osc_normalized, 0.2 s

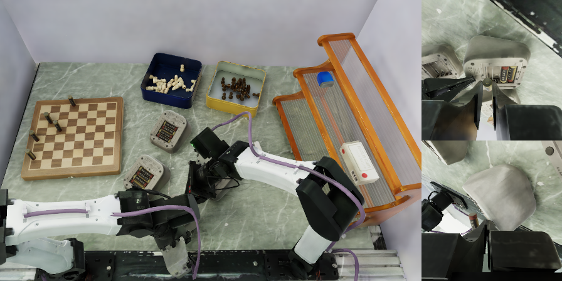R 158 18 82, -11 58 -81, -11 -82 -57, 0. L 102 45 101, 12 -31 -94, -45 83 -33, 13. Camera -171 -6 968, 51 -5 -86, -2 -100 5

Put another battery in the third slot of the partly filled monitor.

[0.000, 0.000, 0.000, 0.000, 0.000, 0.000, 1.00, -0.002, 0.001, 0.003, -0.005, 0.000, -0.001, 1.00]
